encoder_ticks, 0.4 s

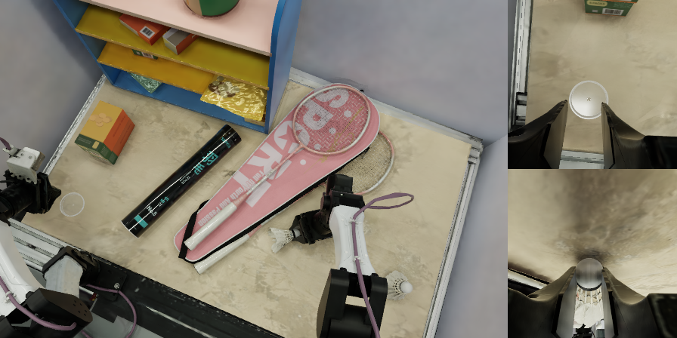R joints 13 118 79 -57 -12 64, 307 -161 17, -16 20 -97, -79 -61 1, 22. L joints 65 54 43 -53 38 50, 157 448 135, 70 6 -71, 10 -99 1, 32. Camera 135 -106 1047, 27 11 -95, 39 -92 0
2195,3387,2944,1401,1907,2780,22,2784,2657,2534,1446,2475,2621,32

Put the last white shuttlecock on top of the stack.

2204,3333,2989,1318,1931,2781,0,2784,2657,2534,1446,2475,2621,32
